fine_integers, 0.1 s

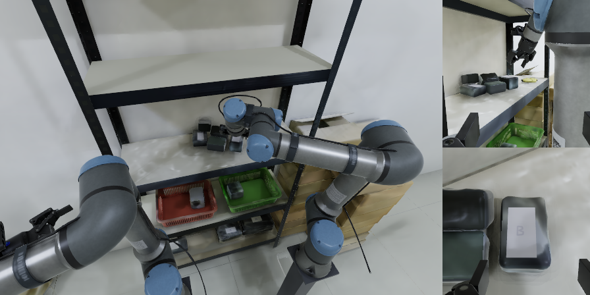R 453 -87 111, 54 -26 -80, -44 -90 0, 78. L 161 511 149, 41 -91 7, -91 -41 0, 88. Camera -303 205 729, 73 -21 -65, -27 -96 1
45264,-8746,11096,27774,-6539,9282,7843,16089,51096,14874,14488,-9348,15517,8760

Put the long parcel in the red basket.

45345,-8725,11006,27776,-6528,9273,7921,16086,51103,14866,14484,-9328,15533,8760
